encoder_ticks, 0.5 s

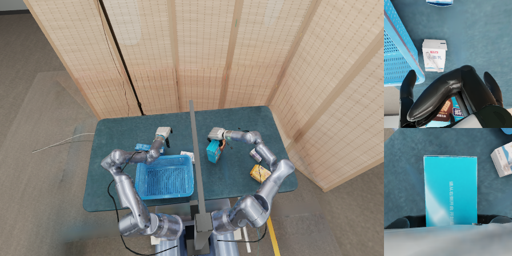R joints 43 -81 74 -73 101 44 -220, 476 -175 166, -33 3 -94, 58 79 -17, 49, tips -20 92 119, -34 133 136, -35 78 86, -46 79 69, -62 78 62. L joints -78 -69 -13 -89 -9 38 50, 529 123 169, -9 -49 -87, 99 -17 -1, 99, tips 27 72 135, 37 157 132, 37 79 83, 48 81 66, 63 81 57. Camera -137 18 1277, 56 -3 -83, -7 -100 -1
2535,1125,2885,1222,3193,2549,-452,49,-20,92,119,-34,133,136,-35,78,86,-46,79,69,-62,78,62,1157,1261,1903,1035,1946,2485,2616,99,27,72,135,37,157,132,37,79,83,48,81,66,63,81,57

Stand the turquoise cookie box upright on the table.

2461,1025,2976,1250,3309,2639,-745,0,-20,92,120,-34,133,136,-35,78,86,-46,79,69,-62,78,62,1157,1302,1903,1005,1936,2477,2617,99,27,72,135,37,157,132,37,79,83,48,81,66,63,81,57
